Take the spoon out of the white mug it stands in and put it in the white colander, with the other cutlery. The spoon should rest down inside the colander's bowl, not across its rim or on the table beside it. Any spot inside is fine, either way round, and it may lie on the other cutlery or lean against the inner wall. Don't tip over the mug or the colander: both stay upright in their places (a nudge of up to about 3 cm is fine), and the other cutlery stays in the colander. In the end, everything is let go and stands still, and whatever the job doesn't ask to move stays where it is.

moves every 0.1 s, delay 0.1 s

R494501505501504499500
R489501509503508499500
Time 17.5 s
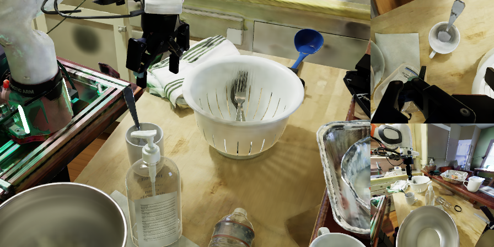C539 R483662482492599490566513574088e390559548

R477500518505515498500
R468497526507521496500
R461497531508525495500
R457498533509527494500
R464503529507524494500
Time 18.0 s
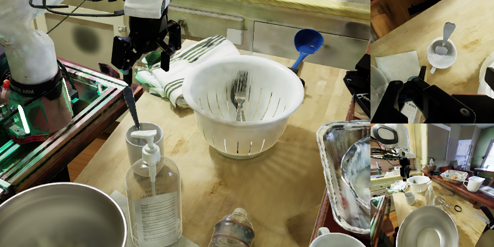C539 R476663489491600499580507560088e385561552

R471508523506520495500
R482507515504514496500
R489504509503509497500
R495501505502505498500
R498499503501503498500
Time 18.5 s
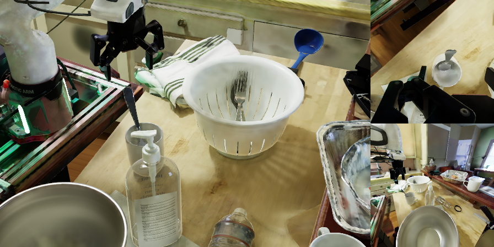C539 R467666495495600505590502544088e376567559

R499498503501503498500
R499498503501503498500
R499498502
R499499501
hold
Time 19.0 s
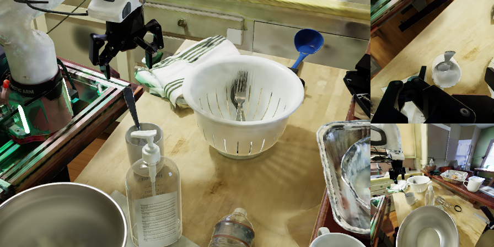C539 R467665495497600506591500542088e375567560

hold
hold
hold
hold
R498506503501499501491
R497511505501498501491
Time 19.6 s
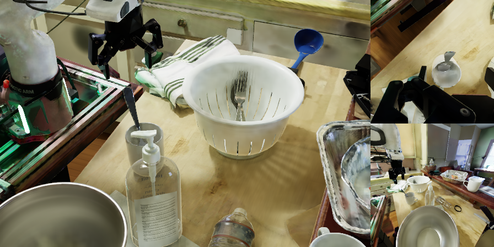C539 R467665496498600506591500542087e375568560

R496522508501497501484
R496530510500496500490
R498536510500495499484
R500540509499495499491
R502536507499495499483
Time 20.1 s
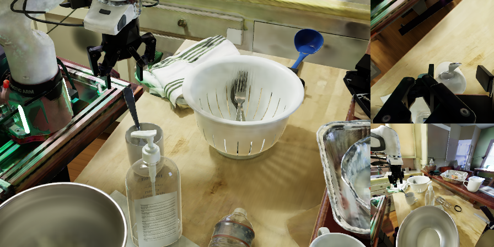C539 R464674498496600508591500542063e375568560

R504531505499495499490
R505520503499496499460
R506512502499496500460
R507506501499496500460
R508503501499496499464
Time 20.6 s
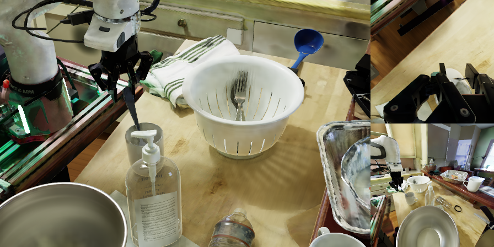C539 R463682500496600508591500542032e376566558

R508502501499496499474
R507502501499496499480
R506502500500496499480
R505502500500497500480
R503501500
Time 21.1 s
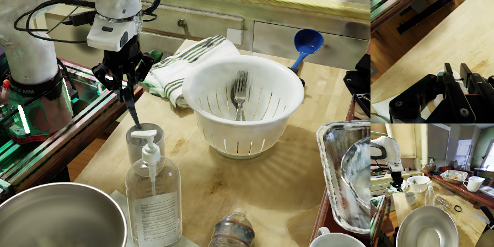C539 R464682500497600507590500544020e377566557

R502501500
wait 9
R500492501
R499483502
R498464505
R496446508
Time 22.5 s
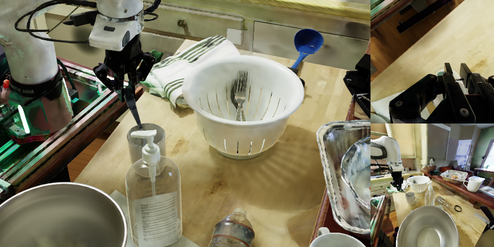C539 R465682500497600507589500546020e376566558

R494424510
R491410512
R500410515496497496490
R509416517493493494490
R533436522490489492490
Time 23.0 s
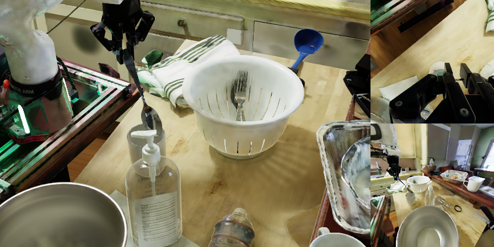C539 R467657503498600506587499549020e368572563

R553453526489486491490
R567485527488484492490
R575510525488484492490
R570538521488484492490
R564557518489484492490
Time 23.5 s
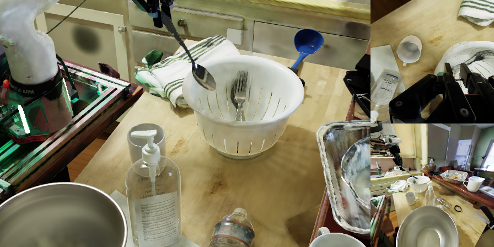C539 R489645513514599491574496568020e367572560

R550563512490486493490
R540561508491488494490
R528547503493491495490
R520535498494492496490
R511519494495496498490
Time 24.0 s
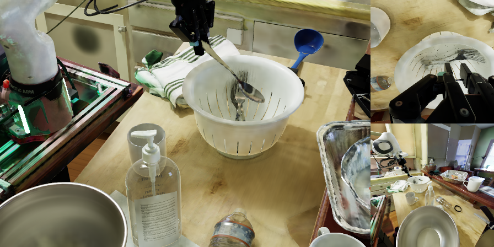C539 R508667519526595484560497580020e382563554

R505507492496498499490
R501499490496500500490
R499495489496500500490
R498494489496500500490
R498494489496501500490
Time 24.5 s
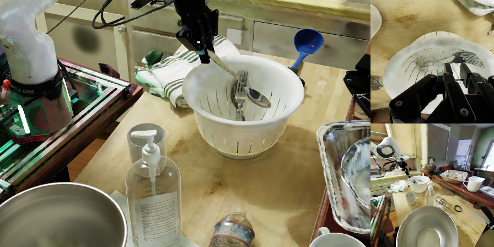C539 R510672520527595484557498582020e388561552

R498494490497501499490
R499495493
R499496497
R499498499
hold
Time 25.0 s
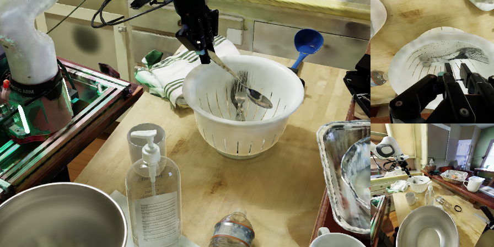C539 R510670517528594481557500582020e387561553

R498502501
R497502501
R498502501
R498501500
hold
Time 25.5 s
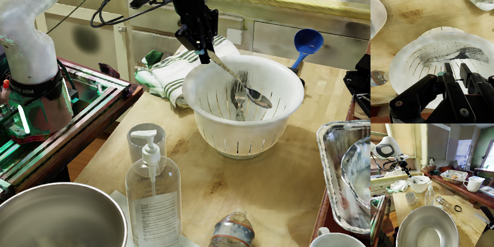C539 R510670517528594481558500582020e387561553

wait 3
R500507500
R501513499
R503524497
R507531495
R508529495
R510528496
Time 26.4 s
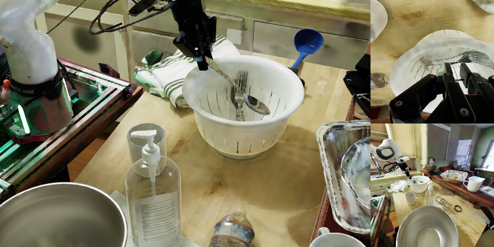C539 R509676516528594479558501582020e391560552

R511525497
R511522498
R511520498
R510517499
R509514499
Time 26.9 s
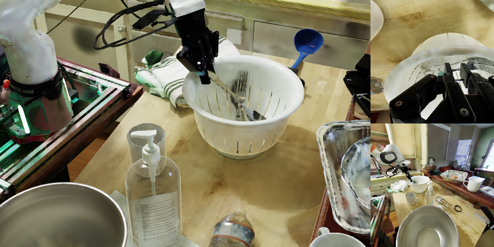C539 R510683514528594479558501582020e399558550

R510513499
R510512499
R510512499
R510510500
R509507501501500500528
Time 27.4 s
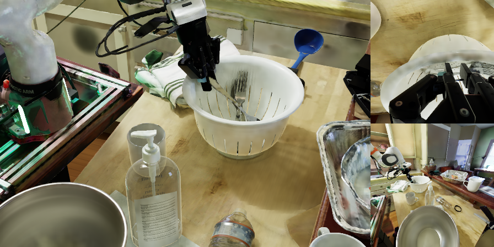C539 R511686514528594479558501582020e403558549

R509505501501500500528
R509502502501500500528
R509502502502500500519
R509502502502500500510
R507502501
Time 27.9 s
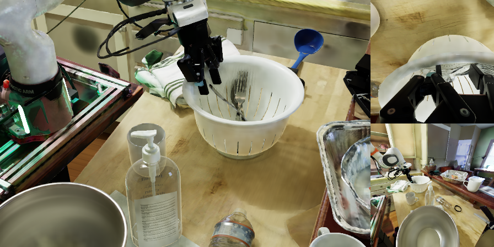C539 R512687514527594479558501582048e405558548

R505503501
R503502500
hold
hold
hold
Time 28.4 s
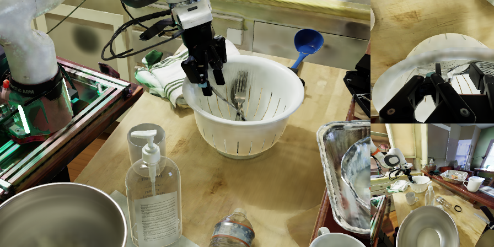C539 R514688514527594481558500581049e408557547

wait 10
R498500500
R498501500
R498501500
R498501501
hold
hold
hold
R497492502
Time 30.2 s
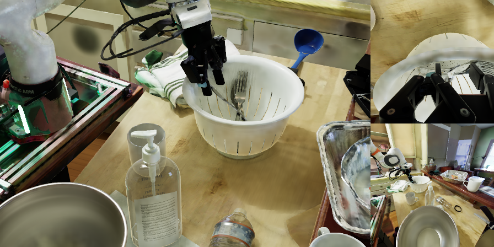C539 R514688514527594480558500581049e407557547

R495485504
R490470507500500500540
R486457510501500500540
R483447512501501500536
R481442513501501499527
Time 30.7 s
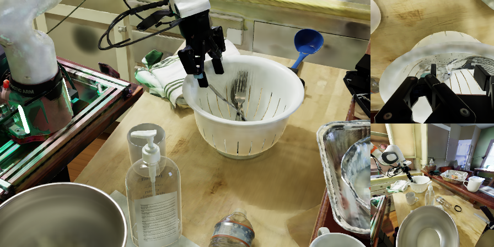C539 R511679515527594479557502582070e397559551

R483449512501501499518
R486458511502500499508
R491474508
R495487506504500501500
R497497505504500501500
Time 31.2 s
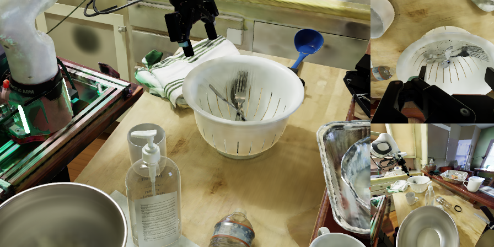C539 R507665517529593477557503582088e380564556

R499501505505500502500
R500502506505500501500
R500502506505500501500
R501502505504500501500
R501501504
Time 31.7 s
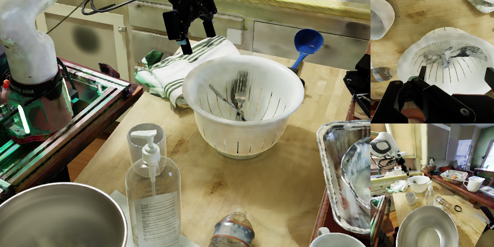C539 R506664518528594479557501582088e379565556

R502501503
R502500502
R503499501
R502499500
R502499500
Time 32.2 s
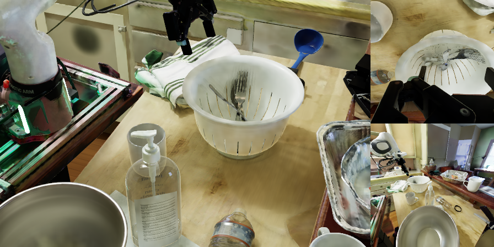C539 R506665519528594481557500582088e379564555

hold
hold
hold
hold
hold
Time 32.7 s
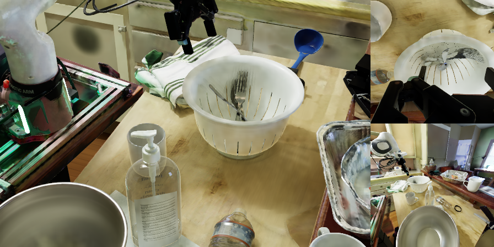C539 R507664519528594481557500582088e379564555

hold
hold
hold
hold
hold
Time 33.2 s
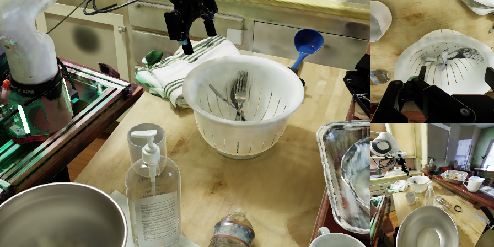C539 R507664519528594481557500582088e379564555

hold
hold
hold
hold
hold
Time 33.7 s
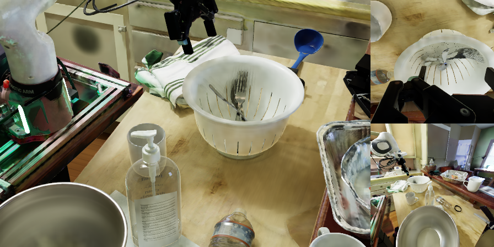C539 R507664519528594481557500582088e379564555

done
